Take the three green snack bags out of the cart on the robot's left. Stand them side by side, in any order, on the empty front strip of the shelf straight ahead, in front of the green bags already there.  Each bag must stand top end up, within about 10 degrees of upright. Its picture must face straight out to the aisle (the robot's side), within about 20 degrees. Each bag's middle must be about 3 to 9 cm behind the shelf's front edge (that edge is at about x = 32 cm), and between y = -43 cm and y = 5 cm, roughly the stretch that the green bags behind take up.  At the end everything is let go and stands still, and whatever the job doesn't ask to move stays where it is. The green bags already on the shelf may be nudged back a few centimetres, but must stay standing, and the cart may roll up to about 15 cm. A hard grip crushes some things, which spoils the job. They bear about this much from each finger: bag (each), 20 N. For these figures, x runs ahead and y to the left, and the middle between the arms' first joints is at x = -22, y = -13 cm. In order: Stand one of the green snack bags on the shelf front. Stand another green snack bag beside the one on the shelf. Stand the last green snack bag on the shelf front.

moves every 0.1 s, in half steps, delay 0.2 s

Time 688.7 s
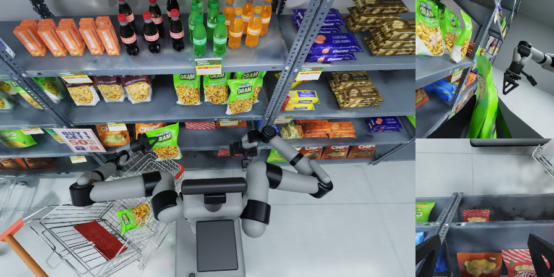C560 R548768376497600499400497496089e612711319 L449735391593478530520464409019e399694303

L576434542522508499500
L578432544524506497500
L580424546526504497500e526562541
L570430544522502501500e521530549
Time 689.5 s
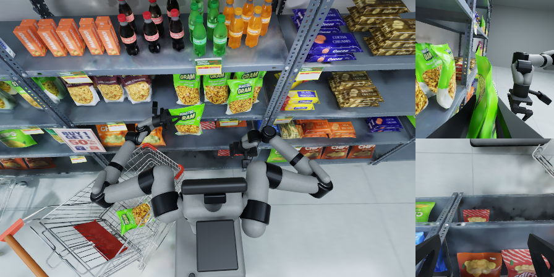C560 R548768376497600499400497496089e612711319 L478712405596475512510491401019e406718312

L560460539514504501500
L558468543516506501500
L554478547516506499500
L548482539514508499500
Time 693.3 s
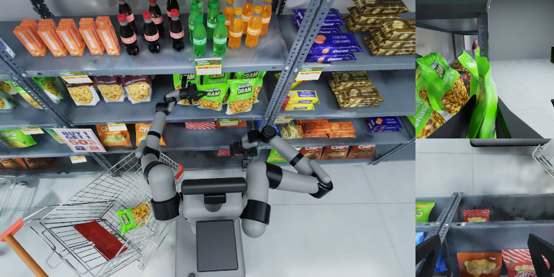C560 R548768376497600499400497496089e612711319 L505714441598479499500504400019e441720351

L498496508
L496498508
L496502508
L496504508
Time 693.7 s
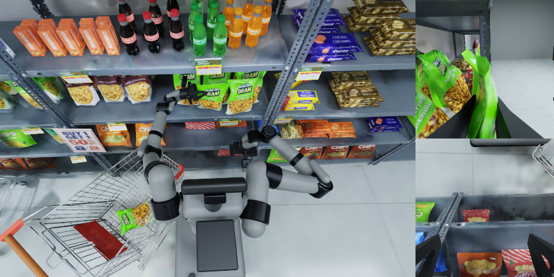C560 R548768376497600499400497496089e612711319 L505715442598479499499504400019e443719352

L496502504
L496502502
L494502502
L494502502
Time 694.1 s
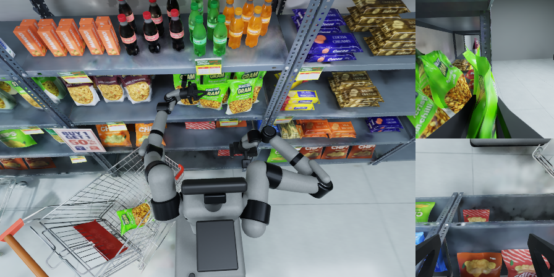C560 R548768376497600499400497496089e612711319 L505715443598479499499505400019e444719353

L494502502
L494502502
L496502502
hold
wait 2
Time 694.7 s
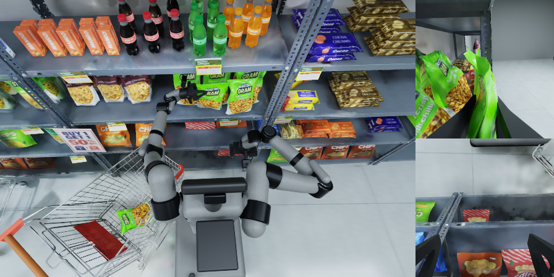C560 R548768376497600499400497496089e612711319 L504715443598478499500505400019e444719353

L500502500500502500534
L500502500500502500534
L502502500500500502521
hold
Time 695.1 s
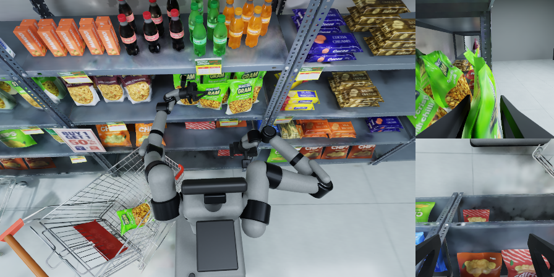C560 R548768376497600499400497496089e612711319 L504715443598478498499504400048e445718353

hold
hold
hold
L478506501
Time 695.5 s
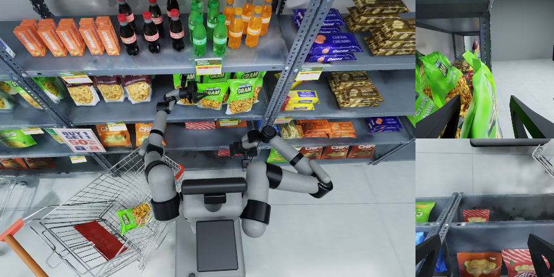C560 R548768376497600499400497496089e612711319 L504715443598478498499505400051e444718353

L456510502
L434514499500494500500
L422514498500488500500
L420514496500486498500
L439508473498480498500
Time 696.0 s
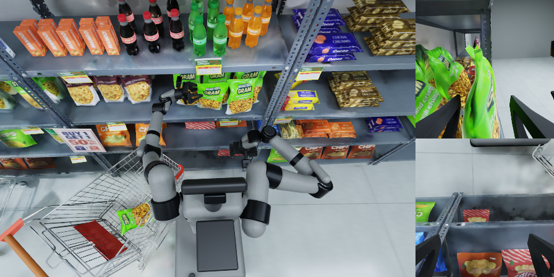C560 R548768376497600499400497496089e612711319 L495717442598480500501505400051e439720350

L461498446500474498500
L479508451498484502500
L475528451499504512500
L475522439507520518500
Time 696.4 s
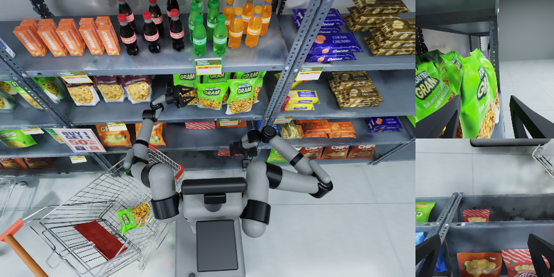C560 R548768376497600499400497496089e612711319 L486715435597479514516507402051e427724339

L483508451507516514500
L480506455509514515500
L479512439511520519500
L479516445509516518500
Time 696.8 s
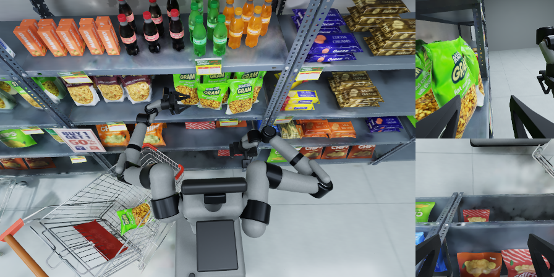C560 R548768376497600499400497496089e612711319 L482718425599488503504512401051e420722333

L479518445509514516500
L479520435511518519500
L479520439509516518500
L477520441511514519500
